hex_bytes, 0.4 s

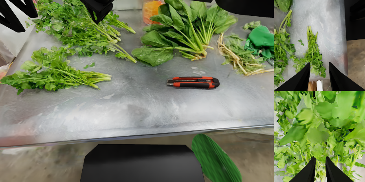R -144 251 446, -36 91 21, 48 -1 88, 18. L -172 100 187, 16 99 -1, -10 0 -100, 35. Base. Camera 318, 0 86 50, 100 0 0

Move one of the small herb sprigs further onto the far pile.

800800800800800800ACB800800800800800800A32800800800
